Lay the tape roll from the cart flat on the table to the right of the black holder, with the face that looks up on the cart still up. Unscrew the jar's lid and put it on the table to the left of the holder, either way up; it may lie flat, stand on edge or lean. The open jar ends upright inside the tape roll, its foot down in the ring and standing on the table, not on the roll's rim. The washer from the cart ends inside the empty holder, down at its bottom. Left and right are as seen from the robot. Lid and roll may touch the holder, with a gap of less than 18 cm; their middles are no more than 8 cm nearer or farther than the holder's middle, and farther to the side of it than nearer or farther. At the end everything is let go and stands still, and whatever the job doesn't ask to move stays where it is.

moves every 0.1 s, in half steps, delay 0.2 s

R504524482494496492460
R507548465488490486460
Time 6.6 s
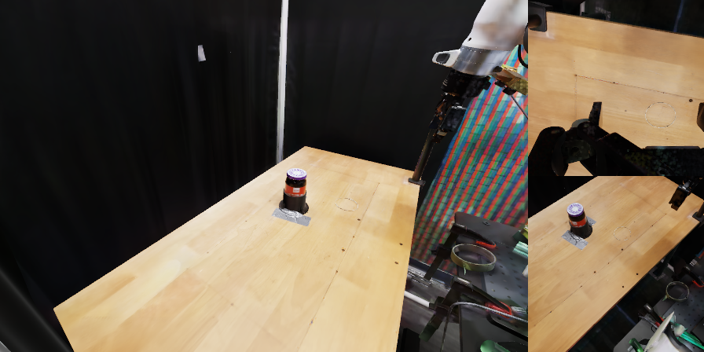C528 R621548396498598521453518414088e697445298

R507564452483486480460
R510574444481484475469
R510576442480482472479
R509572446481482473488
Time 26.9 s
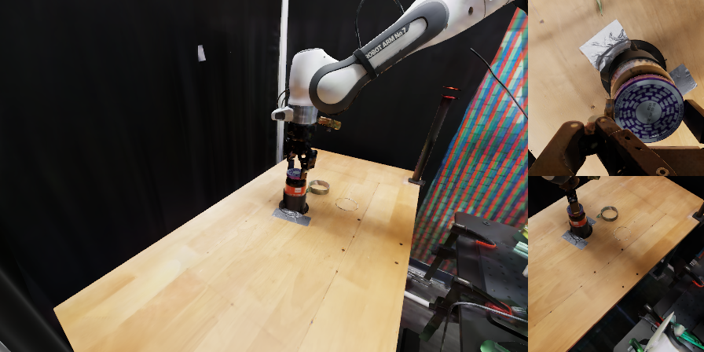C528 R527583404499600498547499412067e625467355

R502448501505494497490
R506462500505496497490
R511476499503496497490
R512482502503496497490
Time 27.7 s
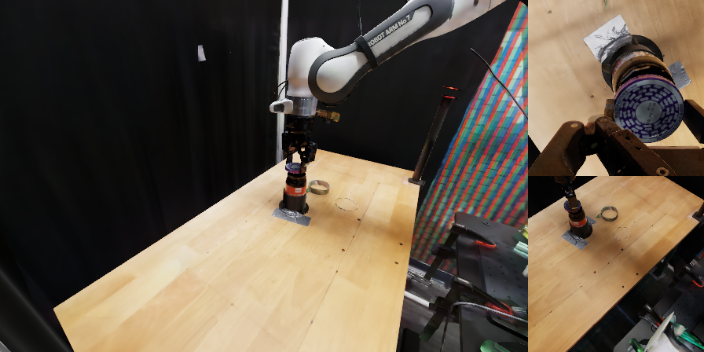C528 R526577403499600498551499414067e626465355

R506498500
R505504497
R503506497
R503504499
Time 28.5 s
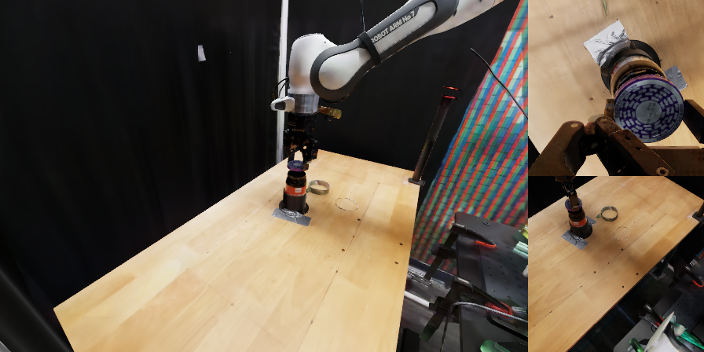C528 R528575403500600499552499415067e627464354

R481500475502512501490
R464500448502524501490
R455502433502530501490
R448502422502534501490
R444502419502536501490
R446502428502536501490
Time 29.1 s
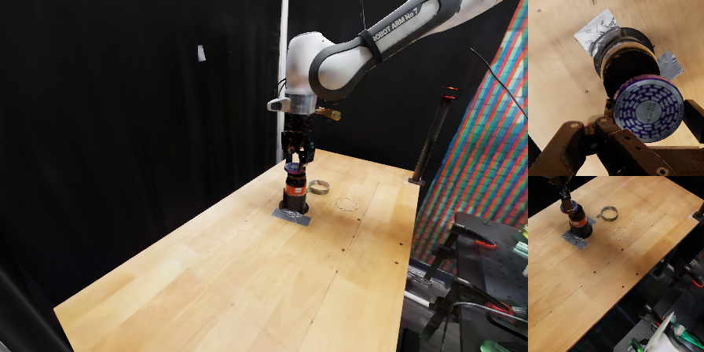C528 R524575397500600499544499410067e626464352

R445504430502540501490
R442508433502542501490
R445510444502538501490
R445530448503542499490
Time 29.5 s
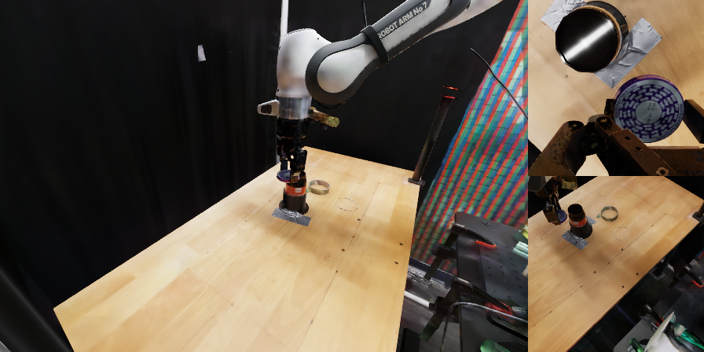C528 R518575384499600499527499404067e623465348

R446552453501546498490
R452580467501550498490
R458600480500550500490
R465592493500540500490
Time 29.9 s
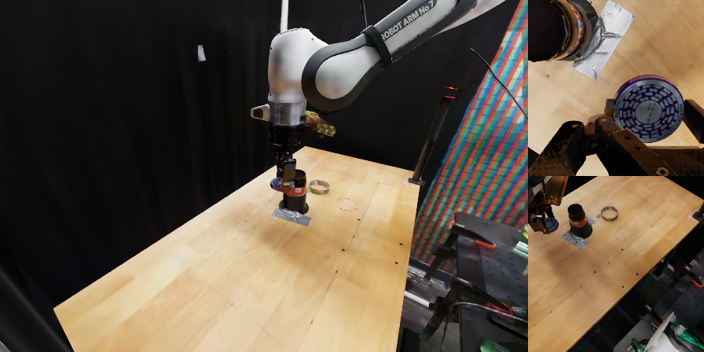C528 R513577374500600500507500400067e620466345

R470596501500538500490
R473596506499540502490
R473592504499538502490
R474592502499536502490
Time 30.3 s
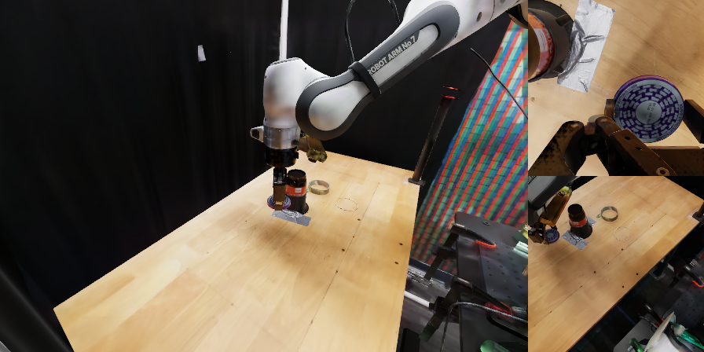C528 R511590372500600500488500401067e615472345

R475584498500534500490
R475574498500532500490
R473562498499528502490
R473550500499522502490
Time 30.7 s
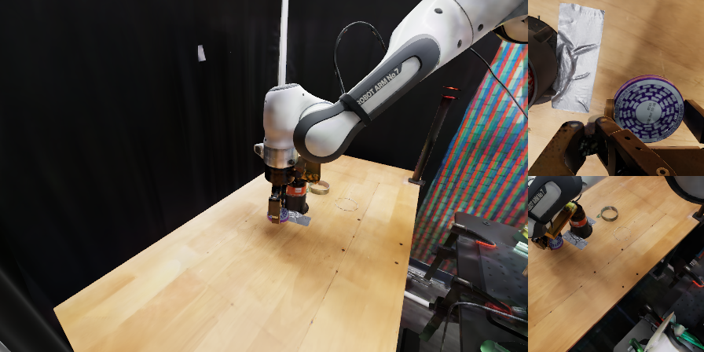C528 R511602373500600500472500404067e611477346

R475542500499518502490
R477538501500514500490
R477536499500510500490
R477532499500508500490
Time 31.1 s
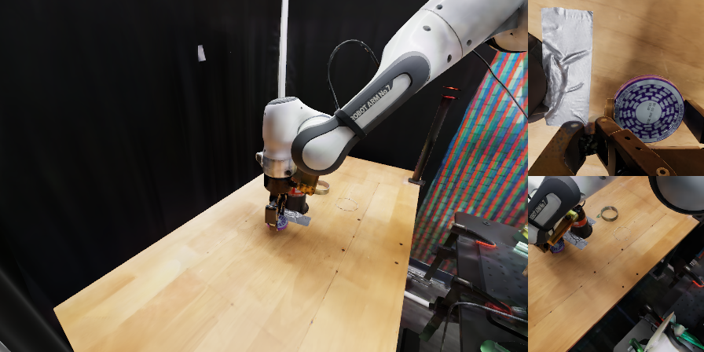C528 R511608373500600500463500407067e609480346

R478532497500508500490
R479532500499506502490
R479534500499506502490
R481530500
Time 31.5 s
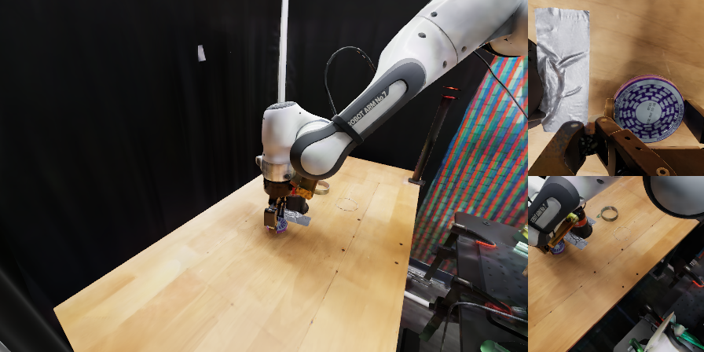C528 R510610372500600500462500408067e608482346

R481526500
R481520500
R479516500
R480516498
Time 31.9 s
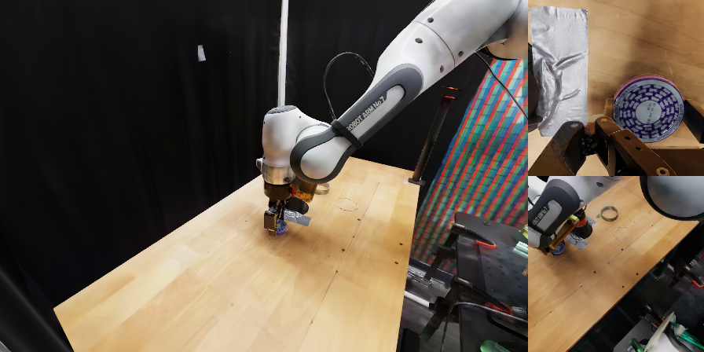C528 R510613373500600500462500408067e607483347

R482516498
R484516499
R490512499
R494508500
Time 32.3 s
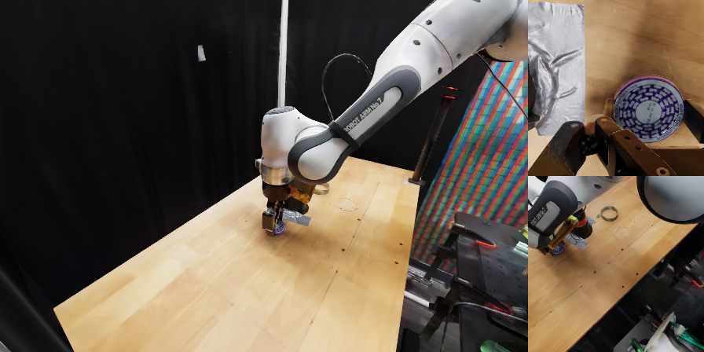C528 R509613372499600500460499408067e606484346

hold
hold
R504496501
R504498499
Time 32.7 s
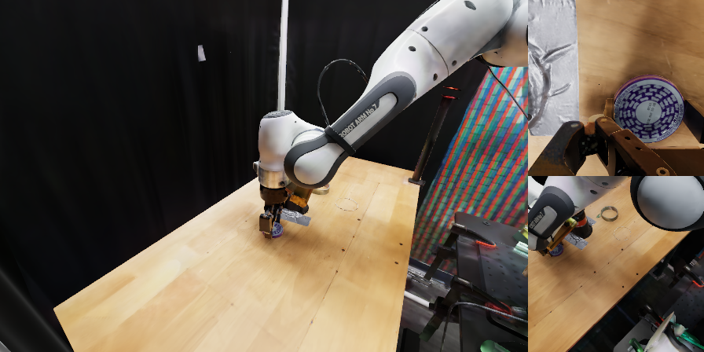C528 R507615372499600500460499409067e605486345

R504498499
R505498497
R505498497
R505498497
R505498497
R504498499
R504498499
R503496499
R503496499
R503496499
R503496499
R503496499
R503496499500500500522
R503496499500500500522
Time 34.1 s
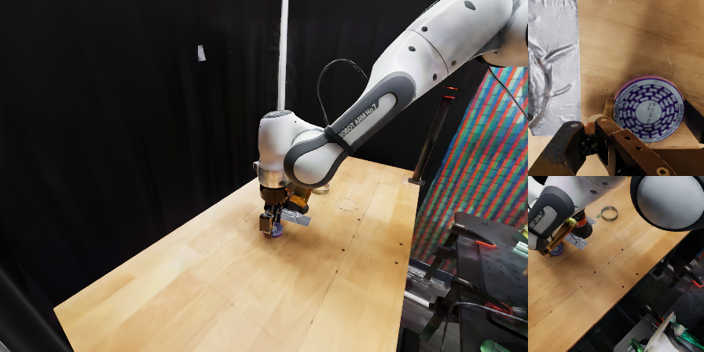C528 R508615373499600500459500409067e605487345

R503498499500500500522
R503498499500500500515
R503500499500500500507
hold
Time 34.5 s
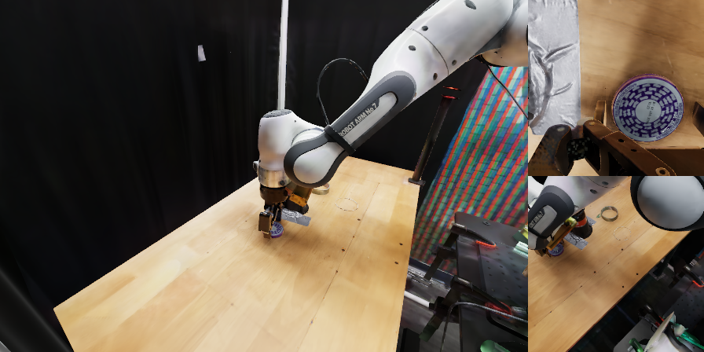C528 R508615373499600500459500409085e605486345

hold
hold
hold
hold
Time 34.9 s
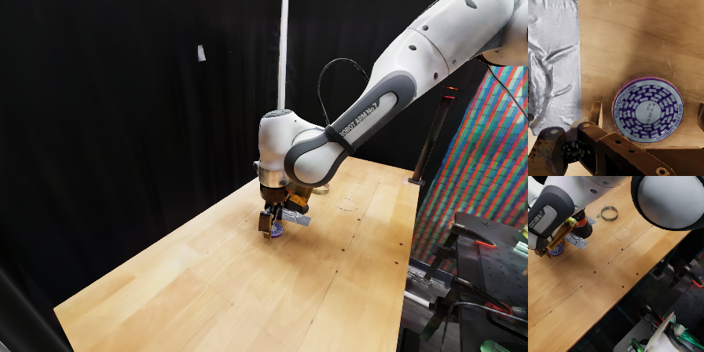C528 R508615372499600500459500409088e605486345

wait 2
R501452504500510500500
R504406508500518500500
R510364509500524500500
R515340511500528500500
R522334511501530498500
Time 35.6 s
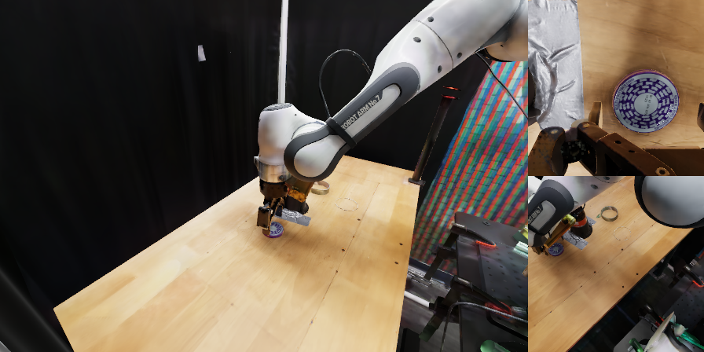C528 R507608373499600500455500411088e607483345

R525340512499532497500
R536382531499526497500
R545420550499520497500
R548454564499514497500
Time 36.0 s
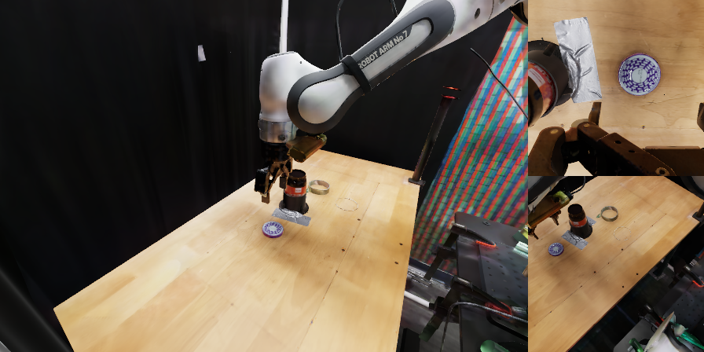C528 R509583375499600501442500419088e614471342

R551484576498510499500
R552502578
R549510577
R535510560
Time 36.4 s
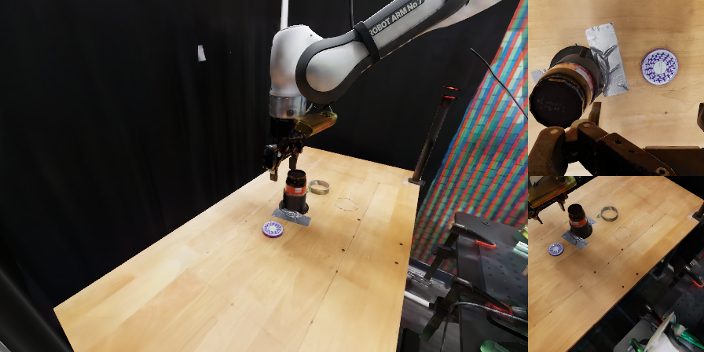C528 R516574384500600501435501424088e620465343

R525508552
R519506544501494504500
R514504540501494504500
R514504536501494504500
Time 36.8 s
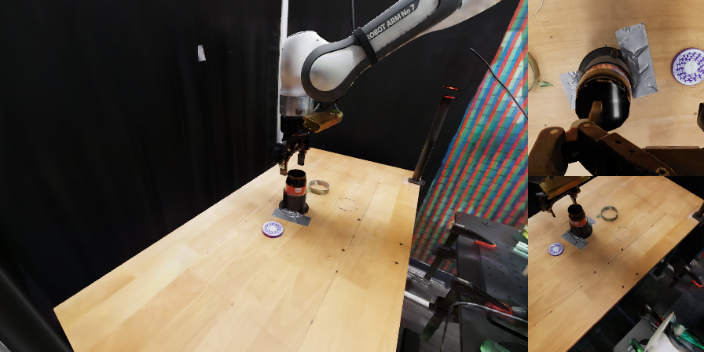C528 R523576394501600500434501425088e622464346

R510502533501496504500
R505502529501496504500
R504502527501496504500
R503502524501496504500
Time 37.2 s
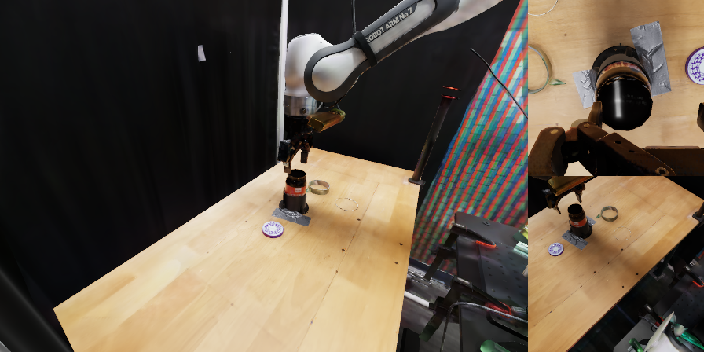C528 R526576399502600500434501425088e623464348

R503502524501496504500
R503502524499496504500
R500500521499494504500
R497500516501494504500
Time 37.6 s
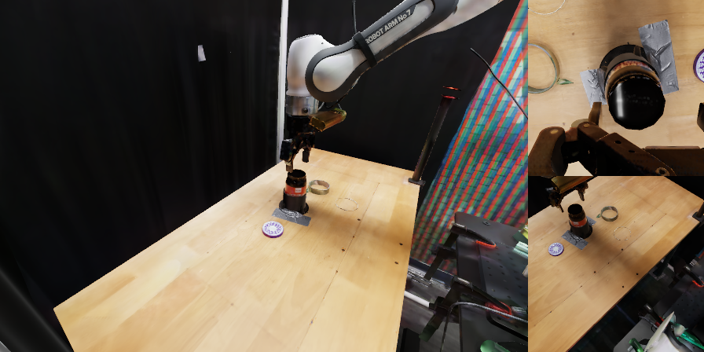C528 R528576401502600500434501425088e623464348

R494500511501496504500
R491500508501496504500
R491500508501496504500
R491500508501496504500
